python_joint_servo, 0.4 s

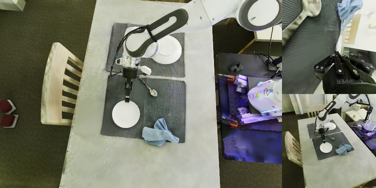R joints -43 70 42 -80 21 122 -32, 691 57 46, 4 86 -50, 1 50 86, 4. Camera 607 247 838, 2 -27 -96, -100 -8 0
arm.servo_j([-0.746, 1.227, 0.738, -1.403, 0.362, 2.138, -0.562])
arm.gripper.move(0.004)

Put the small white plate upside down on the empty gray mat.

arm.servo_j([-0.759, 1.177, 0.750, -1.430, 0.378, 2.119, -0.535])
arm.gripper.move(0.000)
